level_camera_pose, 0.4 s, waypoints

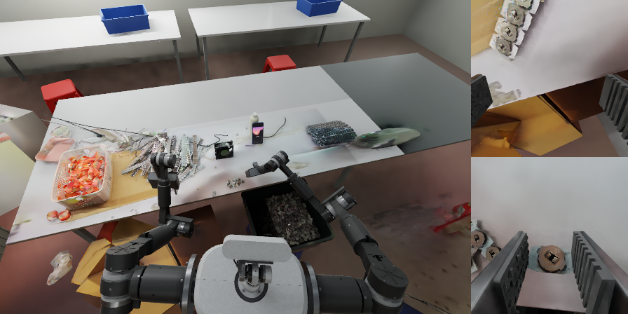R 131 1100 770, -20 86 47, 94 3 34, 30. L -347 1077 623, 1 100 -2, 100 -1 -6, 80. Camera 1163, 1 78 63, 100 -2 0
R533775442480586547594503534030 L413769406501600498600499494080

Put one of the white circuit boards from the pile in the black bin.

R571779427484589543594501534024
